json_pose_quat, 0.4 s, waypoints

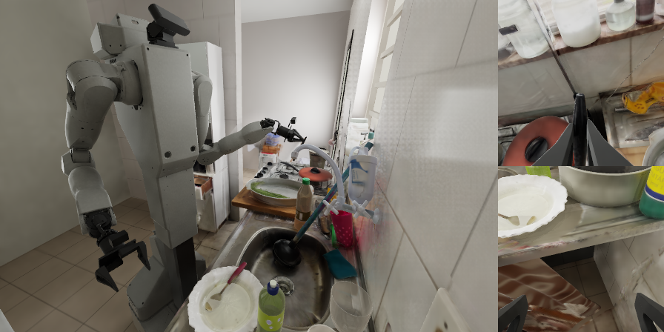R 334 -319 92, 88 7 -47, 8 -100 0, 89. L 377 633 345, 85 39 -35, 31 -91 -26, 11. Base. Head 24 58. Camera 882 -437 601, -61 72 -34, 76 65 0
{"right": {"position": [0.334, -0.319, 0.092], "rotation": [0.018, -0.857, -0.034, -0.514], "gripper": 0.089}, "left": {"position": [0.377, 0.633, 0.345], "rotation": [0.198, -0.820, -0.061, -0.533], "gripper": 0.011}, "base": [0.000, 0.000, 0.000], "head": [0.418, 1.020]}

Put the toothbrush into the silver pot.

{"right": {"rotation": [0.019, -0.857, -0.034, -0.514]}, "left": {"position": [0.321, 0.777, 0.354], "rotation": [0.280, -0.749, -0.271, -0.536], "gripper": 0.000}}
